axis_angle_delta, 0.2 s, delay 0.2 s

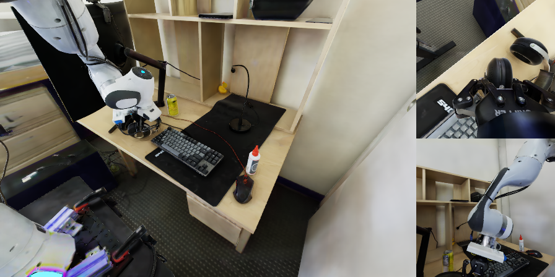R 485 247 55, -3 42 -91, 62 72 31, 55. Camera 161 -418 555, 62 45 -65, 58 -81 -1

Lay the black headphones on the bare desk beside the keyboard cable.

position: 0.1 0.2 -0.3; rotation: -0.30 -0.94 -0.18 1.2; gripper: 1.5
